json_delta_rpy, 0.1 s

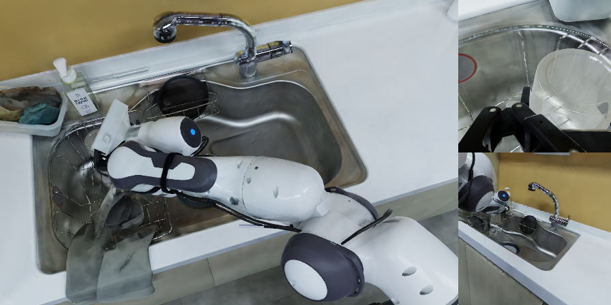R 760 552 -19, 44 71 -56, 85 -53 0, 73. Camera 220 354 816, 44 -15 -89, -31 -95 0

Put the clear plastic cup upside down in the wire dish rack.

{}
